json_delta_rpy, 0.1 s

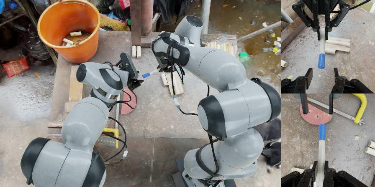R 498 -267 143, -4 34 -94, 99 11 0, 18. L 479 -150 162, 6 -66 -75, -99 -10 1, 46. Camera 3 -8 1372, 31 -10 -95, -30 -95 0

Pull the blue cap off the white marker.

{"right": {"grip": 0.00}, "left": {"position": {"x": 0.0, "y": 0.2, "z": -0.4}, "grip": 0.51}}
